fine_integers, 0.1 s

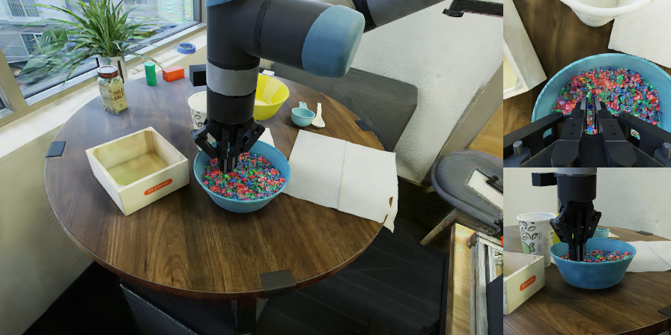R 646 171 61, 0 0 -100, -59 -81 0, 8. Camera 428 516 417, 32 -67 -66, -86 -51 10
64616,17064,6086,-29870,9676,11,751

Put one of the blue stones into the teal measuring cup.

64628,17059,7067,-29870,9676,12,35
